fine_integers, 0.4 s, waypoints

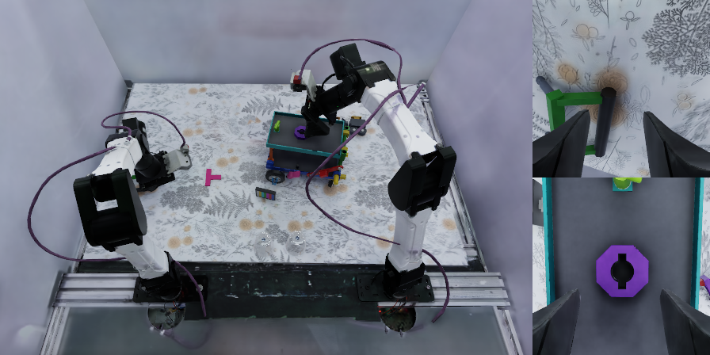R 393 -75 221, 13 68 -72, 98 -20 -1, 57. L 306 391 57, 19 -9 -98, -93 -34 -15, 37. Camera -194 36 937, 50 1 -86, 0 -100 -1
39260,-7512,22136,-19657,-16009,-7891,5690,30557,39147,5689,-25190,17858,-3190,3724

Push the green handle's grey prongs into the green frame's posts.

39375,-7470,22191,-19636,-16028,-7967,5740,30357,42796,6273,-24271,19329,-1189,3732
